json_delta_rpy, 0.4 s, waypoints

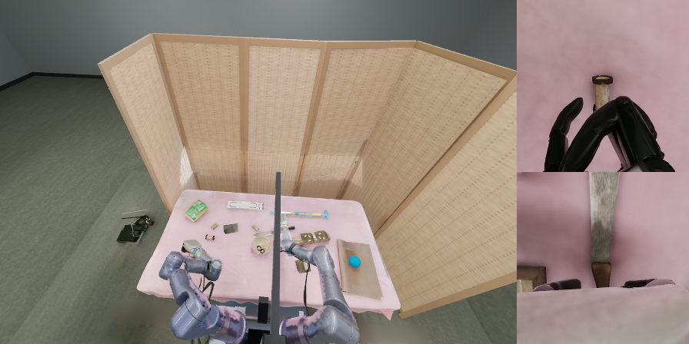R 558 -90 43, 0 0 -100, 95 31 0, 46, tips -11 90 120, -24 129 139, -28 80 91, -40 81 72, -56 80 65. L 338 435 48, 0 0 -100, 82 57 0, 51, tips 33 87 119, 52 130 132, 42 81 77, 52 80 59, 66 80 48. Camera -103 27 1233, 69 4 -72, 8 -100 2

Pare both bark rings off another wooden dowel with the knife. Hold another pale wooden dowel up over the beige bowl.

{"right": {"position": {"x": -0.8, "y": -2.1, "z": -34.1}, "rotation": {"roll": -0.5, "pitch": 0.0, "yaw": 0.0}, "grip": 0.36, "thumb": {"thumb_x": 0.4, "thumb_y": 1.1, "thumb_z": -1.5}, "index": {"index_x": -0.1, "index_y": -2.4, "index_z": -0.4}, "middle": {"middle_x": 0.0, "middle_y": 0.0, "middle_z": 0.1}}, "left": {"position": {"x": 0.3, "y": -0.4, "z": -33.5}, "rotation": {"roll": 0.0, "pitch": 0.0, "yaw": 0.6}, "grip": 0.41, "thumb": {"thumb_x": -0.5, "thumb_y": 1.0, "thumb_z": -1.1}, "index": {"index_x": 0.0, "index_y": -2.8, "index_z": -0.4}, "middle": {"middle_x": 0.0, "middle_y": 0.0, "middle_z": -0.1}}}
